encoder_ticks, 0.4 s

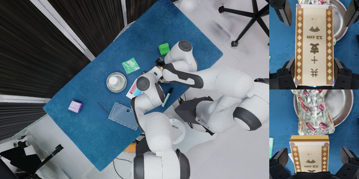R joints 12 -11 -9 -157 28 144 23, 386 -184 142, 0 31 -95, -100 -3 -1, 80. L joints -37 7 -4 -139 -31 155 29, 389 -112 139, 1 -31 -95, -100 -4 0, 53. Camera 312 105 1496, 8 -6 -99, -67 -74 0
2188,1922,1942,262,2370,3682,2313,80,1622,2123,2003,461,1694,3814,2376,53

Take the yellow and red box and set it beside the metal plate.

2196,1950,1940,281,2379,3679,2305,36,1622,2122,2003,459,1694,3814,2379,13
